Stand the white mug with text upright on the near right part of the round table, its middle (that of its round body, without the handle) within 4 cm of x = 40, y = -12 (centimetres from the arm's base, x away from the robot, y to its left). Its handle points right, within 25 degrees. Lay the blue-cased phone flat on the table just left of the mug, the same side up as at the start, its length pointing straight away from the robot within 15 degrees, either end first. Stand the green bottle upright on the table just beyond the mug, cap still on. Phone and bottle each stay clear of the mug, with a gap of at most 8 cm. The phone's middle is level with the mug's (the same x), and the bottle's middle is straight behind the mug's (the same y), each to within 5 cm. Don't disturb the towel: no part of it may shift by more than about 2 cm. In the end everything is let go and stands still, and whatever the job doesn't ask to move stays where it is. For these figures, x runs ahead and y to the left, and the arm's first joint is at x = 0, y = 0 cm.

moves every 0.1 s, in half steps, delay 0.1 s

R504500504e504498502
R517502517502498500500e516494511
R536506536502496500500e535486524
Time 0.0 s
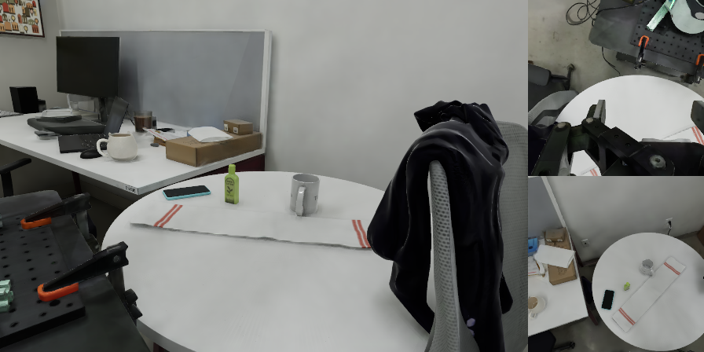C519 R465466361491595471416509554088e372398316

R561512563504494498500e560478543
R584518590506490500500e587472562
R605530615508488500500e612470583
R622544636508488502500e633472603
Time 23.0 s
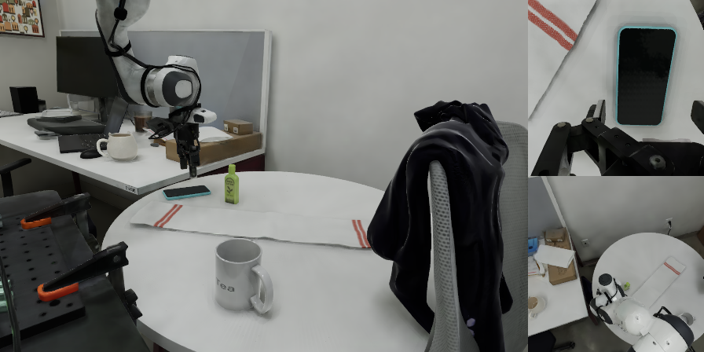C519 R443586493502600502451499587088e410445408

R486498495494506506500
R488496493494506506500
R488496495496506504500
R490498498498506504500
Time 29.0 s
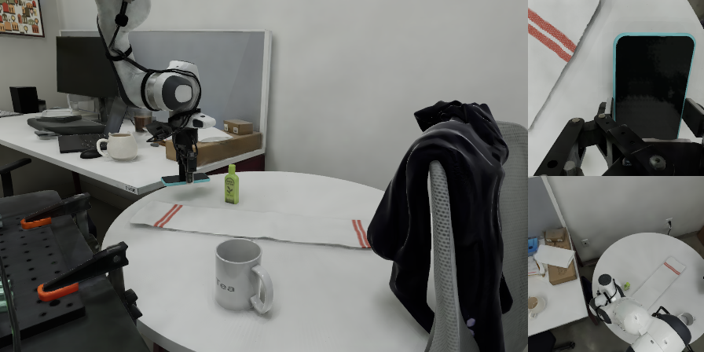C519 R441589491500600499453501588071e410447409

R502500506
R502500504
hold
hold
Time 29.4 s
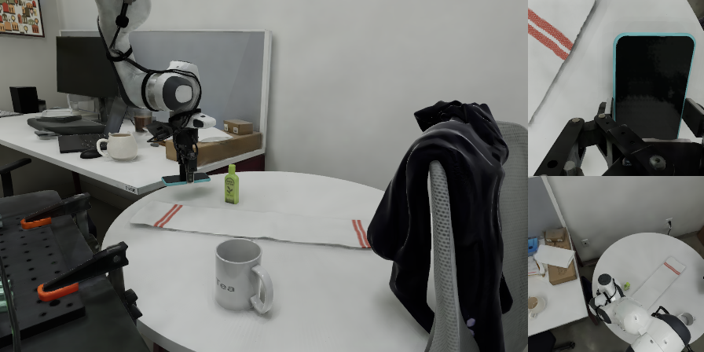C519 R441589492500600500453500588071e410448409

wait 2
R501486474500498500490
R502472450500496500490
R502472420500494500490
R499468394500492502490
R500468378498490502490
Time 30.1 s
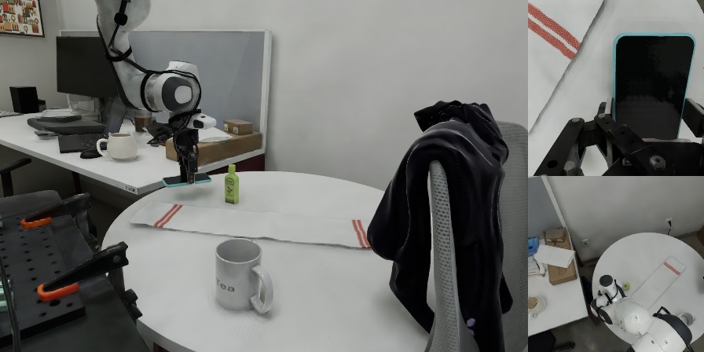C519 R442589489501600501452500588071e410446408

R500468370498488504490
R500470370498488504490
R502470372500488504490
R504472374500488504490
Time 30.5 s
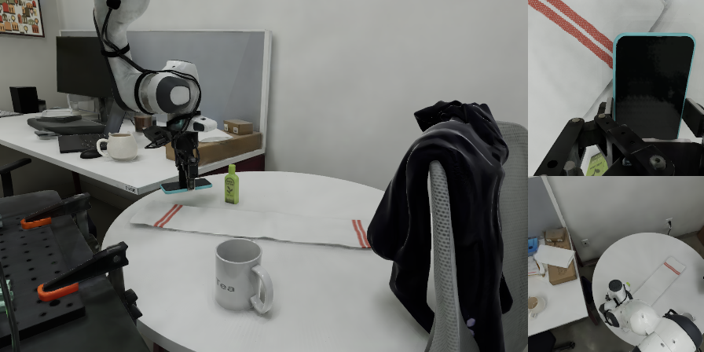C519 R445589474502600500449501586071e412438404

R504472376502488504490
R506472378502488504490
R508470380502488504490
R512470382500488504490
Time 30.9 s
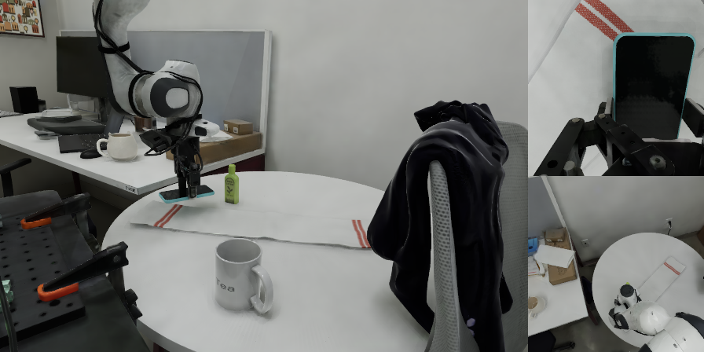C519 R449589459502600500446501584071e415432400

R513470387500488504490
R513472389502488504490
R513472389502488504490
R515474389502488504490
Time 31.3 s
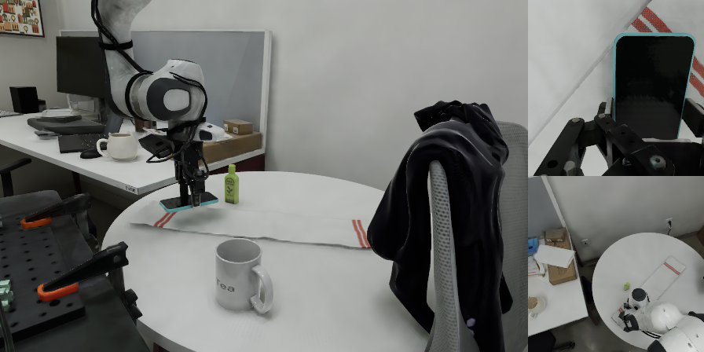C519 R454588445502600499443502582071e420428395

R515474389502488504490
R515472393502488504490
R515472393502488502490
R515474395502490502490
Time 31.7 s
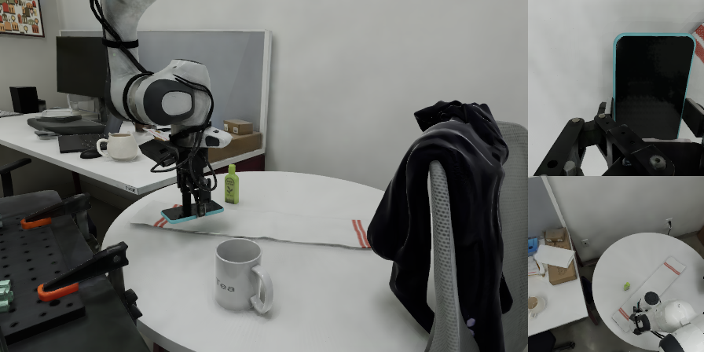C519 R459588430501600499440501580071e426425390

R515478395502492502490
R515484397502492502490
R517488397502494502490
R515498401502494502490
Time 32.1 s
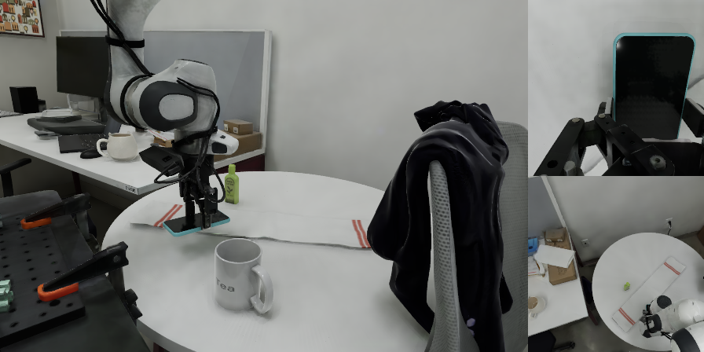C519 R465588415501600499439502579071e432423384

R513506406502494502490
R503504432504494502490
R500516448504496502490
R496526460
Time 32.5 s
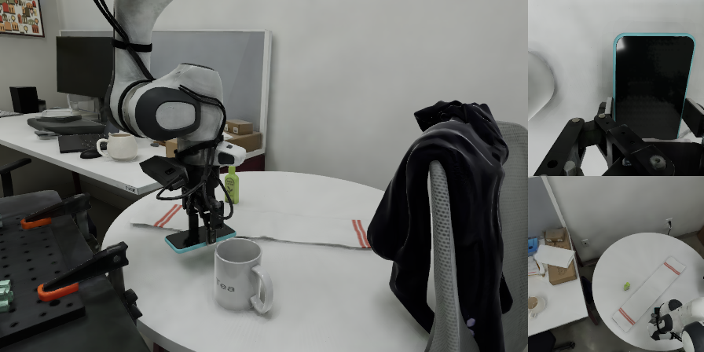C519 R468590403501600499439501579071e438424379

R496530466
R493534474
R493532480
R495526488
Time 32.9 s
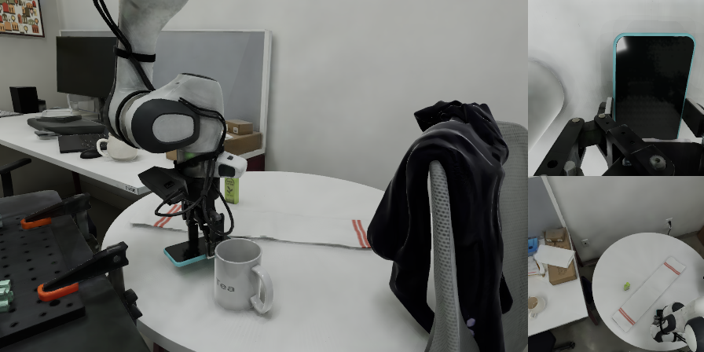C519 R468594400501600499439501579071e442427379

R498522496
R500520498
R500518500
R498518498
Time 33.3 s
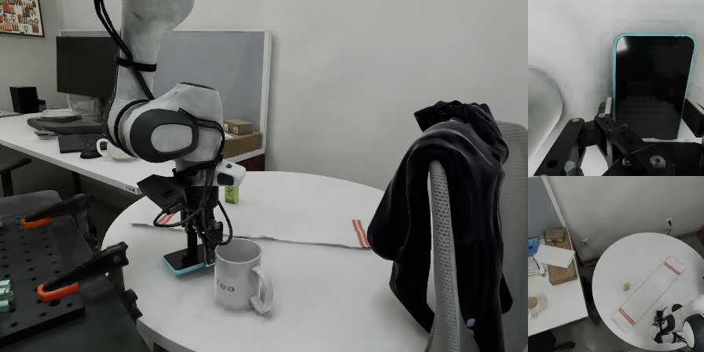C519 R468598399500600499439501579071e444430380

R498516498
R498514496
R498512496
R498506498
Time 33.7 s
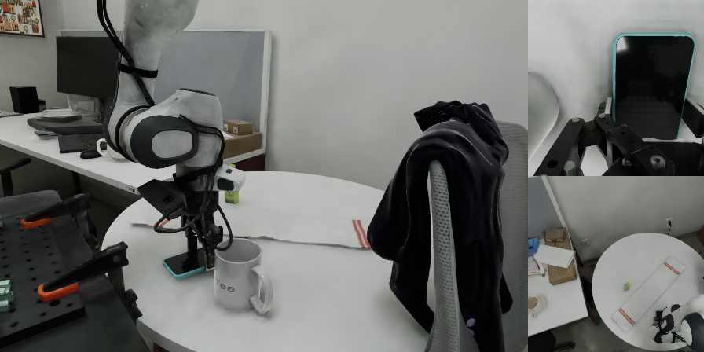C519 R468600399500600499439501579071e445432381

R498504498
R498504498
R498504498
R498504496
R498504496
R498504496
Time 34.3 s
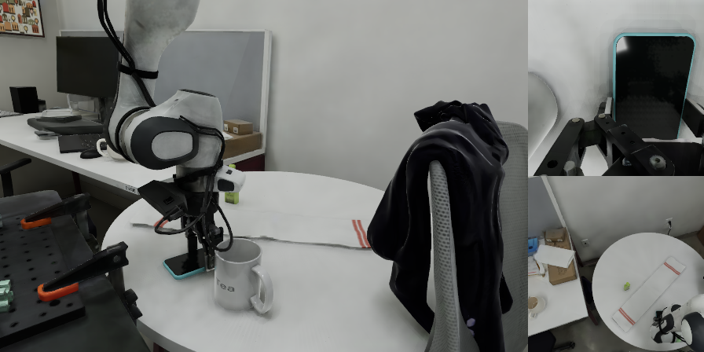C519 R468600399500600500438500578071e445433381

R498504496
R498502496
R498502496
R496504496
